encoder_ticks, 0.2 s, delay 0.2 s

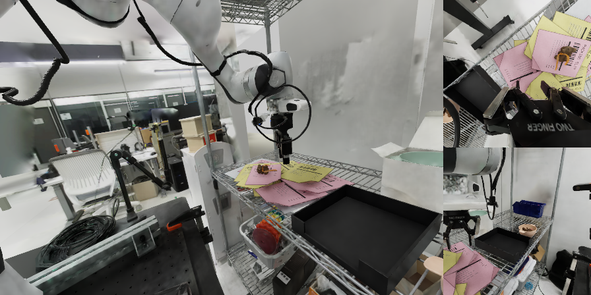R joints 16 44 -3 -88 4 133 42, 694 166 134, 2 2 -100, 51 86 2, 60. Camera 308 -266 342, 32 92 -23, 92 -36 -16
2230,2543,2011,1041,2091,3560,2522,60

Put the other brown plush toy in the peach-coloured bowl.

2292,2599,1995,1139,2096,3500,2671,60
